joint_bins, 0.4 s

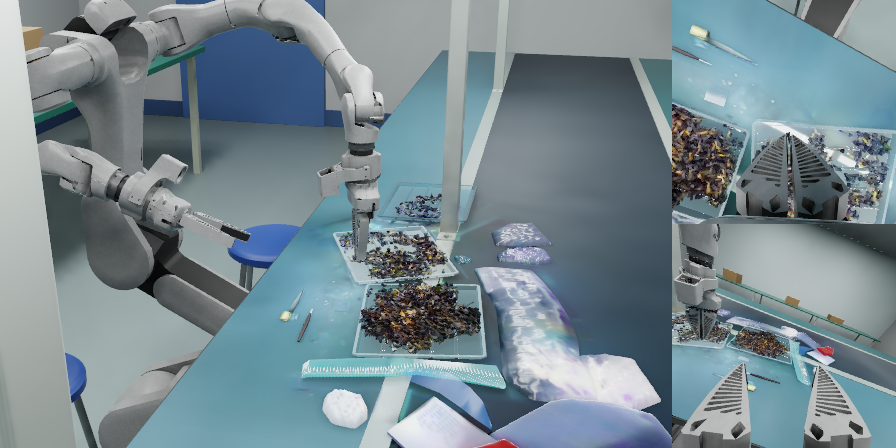R joints -155 5 5 -168 -20 -23 16, 370 -255 188, 94 1 -34, 12 -94 31, 119. L joints -23 10 138 -69 -24 -18 -56, 545 52 49, 0 0 -100, -45 89 0, 6. Camera 927 -1674 805, -23 90 -36, 97 25 0

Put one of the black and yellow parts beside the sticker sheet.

128 128 128 128 128 128 128 253 133 120 114 137 90 172 116 0
